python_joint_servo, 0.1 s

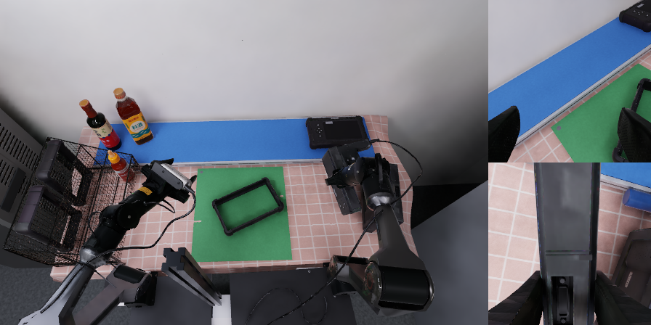R joints -10 66 -48 0 53 -21, 259 -328 180, 38 -5 -92, 19 -97 13, 35. L joints -21 49 -37 -33 21 47, 259 150 272, 76 -45 -47, -59 -78 -21, 74. Camera -140 -20 965, 51 -1 -86, -5 -100 -2
right.servo_j([-0.171, 1.156, -0.843, 0.004, 0.921, -0.370])
right.gripper.move(0.035)
left.servo_j([-0.370, 0.854, -0.644, -0.578, 0.375, 0.814])
left.gripper.move(0.074)

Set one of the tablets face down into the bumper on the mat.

right.servo_j([-0.087, 1.105, -0.758, -0.028, 0.732, -0.462])
right.gripper.move(0.000)
left.servo_j([-0.510, 0.845, -0.569, -0.391, 0.181, 0.797])
left.gripper.move(0.075)
